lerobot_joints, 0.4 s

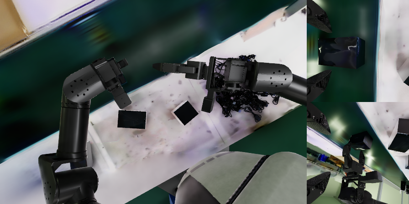R joints 0 -45 26 -125 68 -16 25, 420 -30 199, 60 70 -39, 3 47 88, 92. L joints -49 26 -50 -74 -68 -53 -71, 521 130 60, 26 0 -96, 0 100 0, 92. Camera 292 55 890, 3 -2 -100, -48 -88 0
{"right_j1.pos": 0.3, "right_j2.pos": -44.7, "right_j3.pos": 25.7, "right_j4.pos": -125.1, "right_j5.pos": 67.6, "right_j6.pos": -15.8, "right_j7.pos": 25.5, "right_grip.pos": 100, "left_j1.pos": -48.9, "left_j2.pos": 26.5, "left_j3.pos": -49.8, "left_j4.pos": -74.5, "left_j5.pos": -67.5, "left_j6.pos": -53.2, "left_j7.pos": -70.7, "left_grip.pos": 100}

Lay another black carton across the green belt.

{"right_j1.pos": 0.3, "right_j2.pos": -44.7, "right_j3.pos": 25.7, "right_j4.pos": -125.1, "right_j5.pos": 67.6, "right_j6.pos": -15.8, "right_j7.pos": 25.5, "right_grip.pos": 100, "left_j1.pos": -49.6, "left_j2.pos": 27.3, "left_j3.pos": -48.5, "left_j4.pos": -76.8, "left_j5.pos": -63.6, "left_j6.pos": -53.9, "left_j7.pos": -75.0, "left_grip.pos": 100}
